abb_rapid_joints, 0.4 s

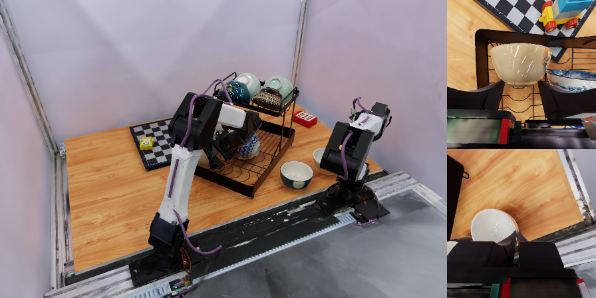R joints -60 37 23 -47 -27 -22, 132 -401 65, 61 -15 -78, -45 -87 -18, 5. L joints -56 117 84 -49 -48 -90, 314 26 64, 66 34 -67, 56 -81 14, 80. Camera -548 381 775, 74 -33 -58, -40 -92 0
T_ROB_R: MoveAbsJ [-60.1,36.9,23.5,-46.9,-26.9,-21.9], vmax, fine, tool0;
T_ROB_R: g_MoveTo 5.1;
T_ROB_L: MoveAbsJ [-55.6,116.7,84.1,-49.0,-48.2,-90.3], vmax, fine, tool0;
T_ROB_L: g_MoveTo 79.9;

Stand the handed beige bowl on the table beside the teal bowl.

T_ROB_R: MoveAbsJ [-59.7,37.2,25.5,-48.4,-26.9,-21.5], vmax, fine, tool0;
T_ROB_R: g_MoveTo 30.3;
T_ROB_L: MoveAbsJ [-55.5,116.3,83.4,-48.4,-47.8,-90.3], vmax, fine, tool0;
T_ROB_L: g_MoveTo 63.4;
